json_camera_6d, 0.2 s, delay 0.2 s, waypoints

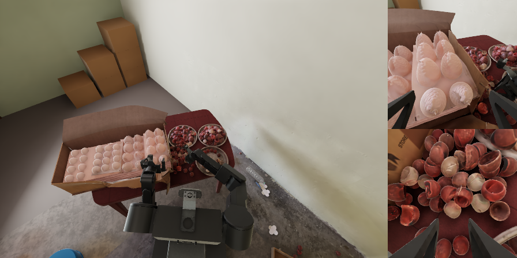R -45 241 1276, -42 37 83, 71 -44 55, 40. L -244 193 1023, 4 -50 87, 100 4 -3, 99. Camera 1204, 1 -63 -78
{"right": {"position": [-0.045, 0.241, 1.276], "rotation": [-0.566, -0.821, 0.079, 0.711, -0.436, 0.552], "gripper": 0.040}, "left": {"position": [-0.244, 0.193, 1.023], "rotation": [0.022, -0.866, -0.499, 0.999, 0.040, -0.026], "gripper": 0.099}}

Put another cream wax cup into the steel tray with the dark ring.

{"right": {"position": [-0.047, 0.250, 1.284], "rotation": [-0.566, -0.820, 0.083, 0.710, -0.435, 0.554], "gripper": 0.037}, "left": {"position": [-0.244, 0.193, 1.023], "rotation": [0.022, -0.866, -0.499, 0.999, 0.040, -0.026], "gripper": 0.099}}
